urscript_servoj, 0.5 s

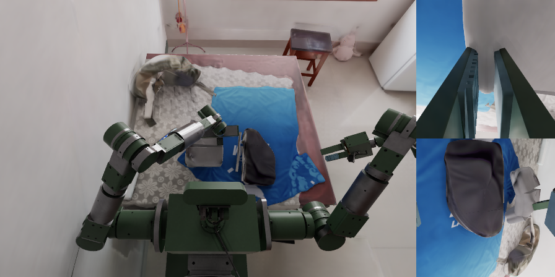R joints 55 76 -137 -102 -138 96 108, 275 -476 235, -3 79 -61, -4 61 79, 82. L joints 119 -117 -120 -84 13 -36 -53, 415 -45 154, 43 -7 -90, -3 100 -9, 9. Camera -115 30 1073, 48 -2 -88, 0 -100 2
servoj([0.9618, 1.3258, -2.3858, -1.7723, -2.4004, 1.6712, 1.8840]) # right
rq_move(12) # right
servoj([2.0839, -2.0444, -2.0970, -1.4647, 0.2315, -0.6262, -0.9193]) # left
rq_move(227) # left

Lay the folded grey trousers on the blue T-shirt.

rq_move(11) # right
servoj([2.1475, -2.0944, -2.1443, -1.4909, 0.2285, -0.5271, -0.9960]) # left
rq_move(255) # left
